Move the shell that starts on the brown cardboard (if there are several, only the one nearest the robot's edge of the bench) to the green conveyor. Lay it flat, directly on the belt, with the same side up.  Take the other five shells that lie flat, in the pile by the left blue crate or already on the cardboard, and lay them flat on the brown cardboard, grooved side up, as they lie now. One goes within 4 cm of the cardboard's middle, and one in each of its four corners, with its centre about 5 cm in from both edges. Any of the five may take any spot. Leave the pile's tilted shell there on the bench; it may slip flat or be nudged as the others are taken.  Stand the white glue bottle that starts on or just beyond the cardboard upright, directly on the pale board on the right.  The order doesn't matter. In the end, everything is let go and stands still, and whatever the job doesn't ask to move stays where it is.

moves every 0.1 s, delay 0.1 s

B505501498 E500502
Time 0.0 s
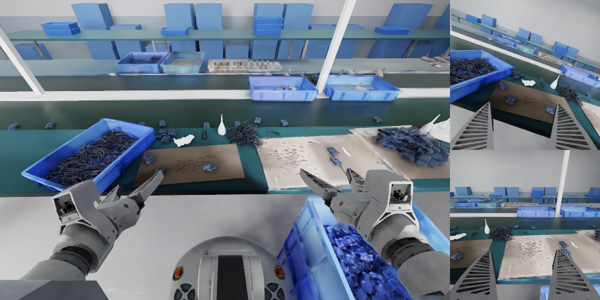C542 R571596336496533594600502503119e555558172 L443600333498537593594469515119e462557169 E500542

B510502499
B515503500
B518505500
B520506500
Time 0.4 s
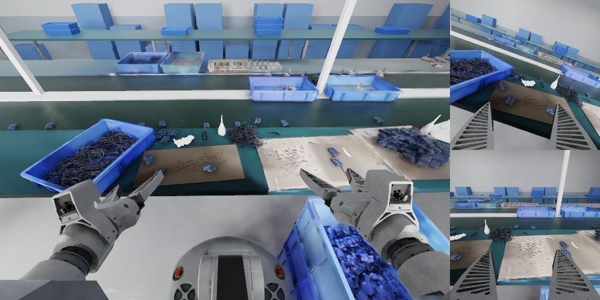C542 R569595334497533594600502502119e551558171 L441600333499537593594469514119e458556169 E500542

B521506500
B521506500
B521506500
B521507500
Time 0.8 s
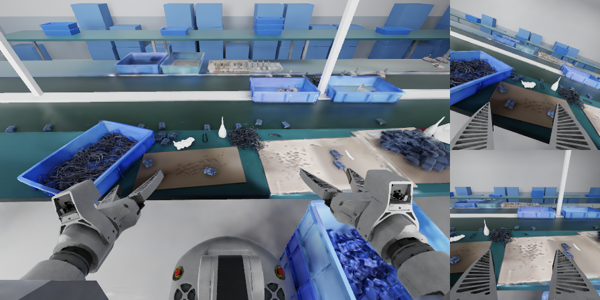C541 R568595339497533594600502503119e551557176 L440600337498537593594469514119e458556174 E500542

B521507500
B521507500
B521507500
B521506500
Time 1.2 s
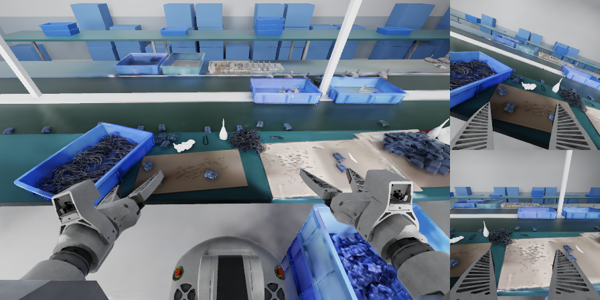C542 R567596335497533594600502502119e549559172 L439601334498537593594469514119e456558170 E500542

B521506500
B521506500
B521507500
B521507500
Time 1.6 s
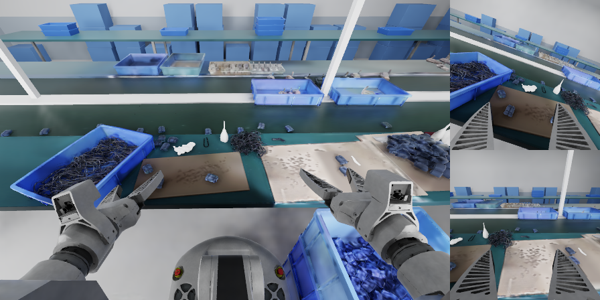C541 R567593341498533594600502502119e548556178 L439598341499537593594469513119e455555177 E500542

B521507500
B521507500
B521506500
B521506500
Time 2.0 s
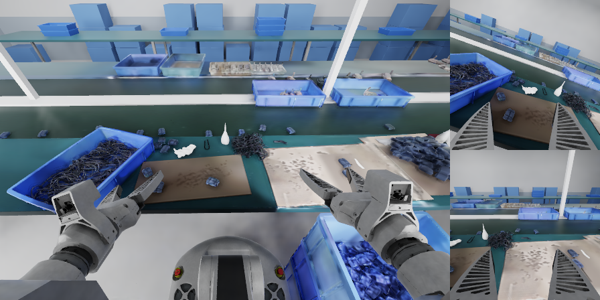C541 R568597338497533594600502502119e550560174 L439602336498537593594469514119e457559172 E500542

B521506500
B521506500
B521507500
B521507500
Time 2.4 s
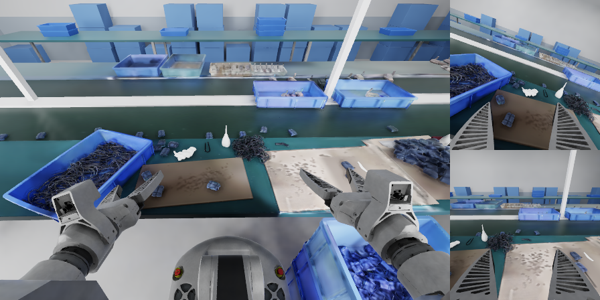C542 R567597338498533594600502502119e548560175 L439602337499537593594469513119e455559173 E500542

B521507500
B521507500
B521507500
B521506500
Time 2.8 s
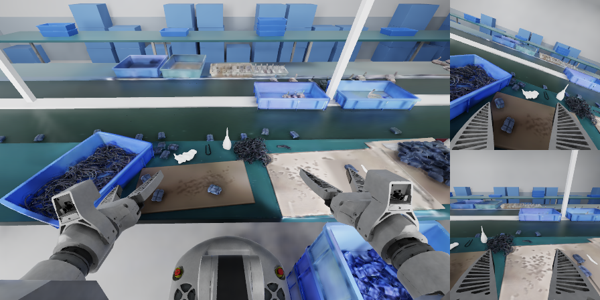C542 R569596332496533594600502503119e553559169 L441601329497537593594469515119e460558166 E500542

B521506500
B521506500
B521506500
B521507500
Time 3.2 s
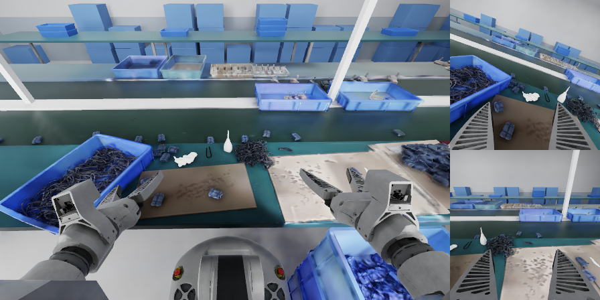C542 R570597336497533594600502502119e552560173 L442602335498537593594469514119e459558171 E500542

B521507500
B521507500
B521507500
B521507500
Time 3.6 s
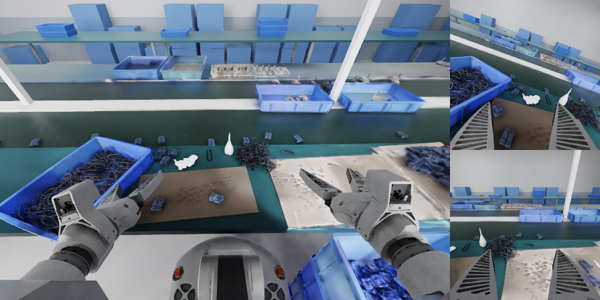C542 R566599335497533594600502502119e548561171 L438604333498537593594469514119e455560169 E500542

B521506500
B521506500
B521506500
B521506500
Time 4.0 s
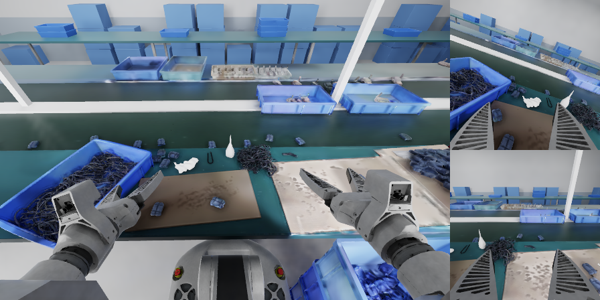C542 R569596336497533594600502502119e551559173 L441601335498537593594469514119e458558171 E500542

B521507500
B521507500
B521507500
B521507500
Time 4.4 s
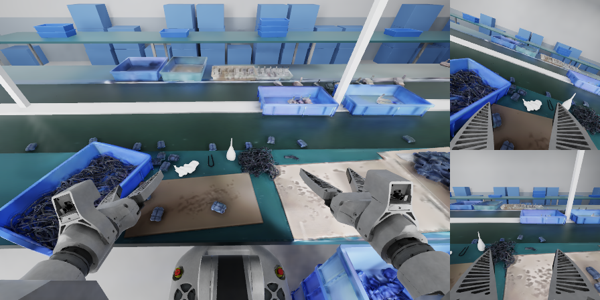C541 R569596341497533594600502502119e551558178 L441600339498537593594469514119e459557176 E500542

B521507500
B521506500
B521506500
B521506500
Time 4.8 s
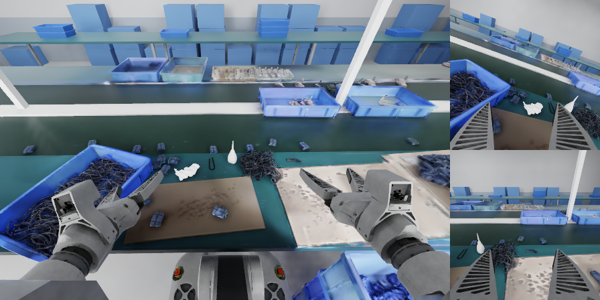C542 R569598335497533594600502503119e552560172 L441602333498537593594469514119e459559169 E500542

B522506500
B522507500
B522507500
B521507500
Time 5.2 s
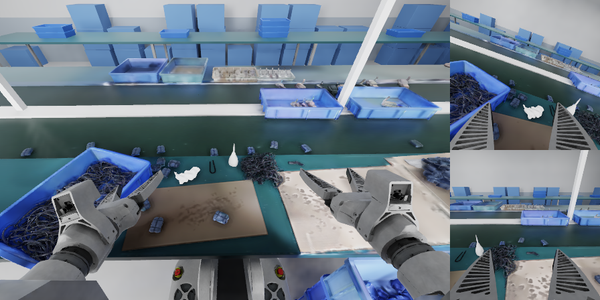C542 R564601337496533594600502503119e548563173 L436605334497537593594469515119e455562170 E500542

B521507500
B521507500
B521506500
B521506500
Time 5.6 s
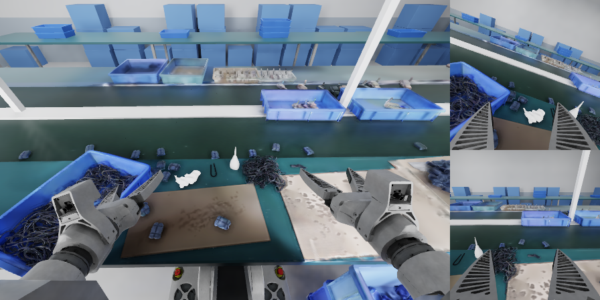C542 R571598339498533594600502502119e552560176 L443602338499537593594469514119e459559174 E500542

B521506500
B521506500
B521507500
B521507500
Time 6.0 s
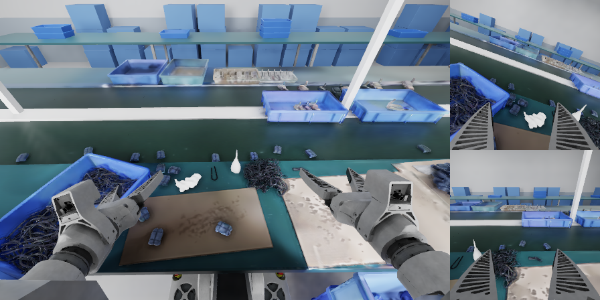C542 R568597339496533594600502503119e552559176 L440601336497537593594469515119e459558173 E500542

B521507500
B521507500
B521507500
B521506500
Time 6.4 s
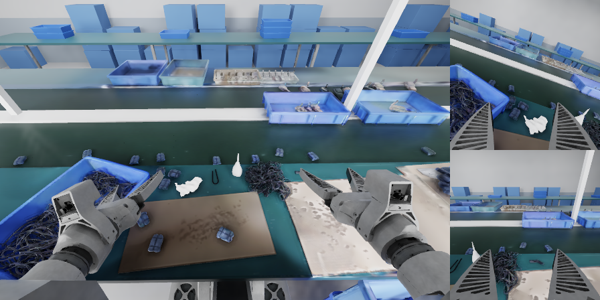C542 R567596333498533594600502502119e548559170 L439601332499537593594469514119e456557168 E500542

B521506500
B521506500
B521506500
B516506500
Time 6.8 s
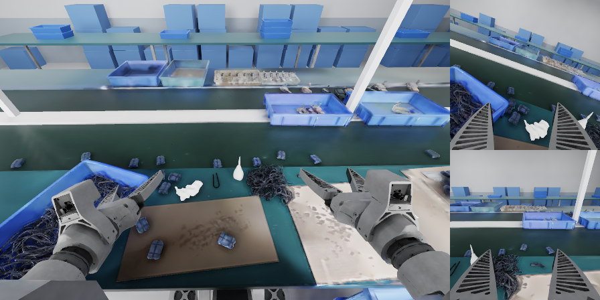C542 R567603337497533594600502503119e550565174 L439608335498537593594469514119e457564171 E500542

B511505500
B507503500
hold
hold
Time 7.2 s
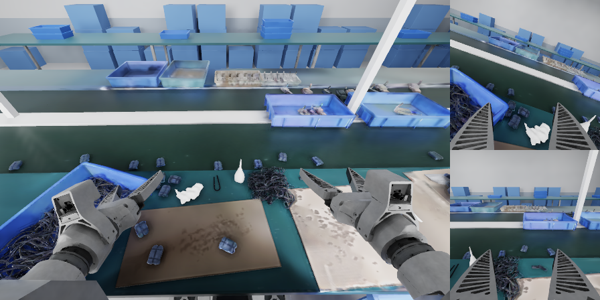C542 R566598336498533594600502501119e547561173 L438603336499537593594469513119e454559172 E500542

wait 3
R492506504499498500500
R484511507498495499500
R477516511497493499491
R474518513497492499491
